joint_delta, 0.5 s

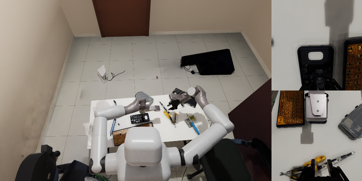R joints 93 62 -113 -72 45 -10 72, 437 -278 131, -6 61 -79, 100 8 -1, 28. L joints -83 1 106 -73 -49 68 -37, 405 -46 32, 0 0 -100, -100 -9 0, 14. Camera -116 24 1296, 54 -2 -84, -8 -100 -2

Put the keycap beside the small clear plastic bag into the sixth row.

R500500500500500500500501 L501494517504463489532494
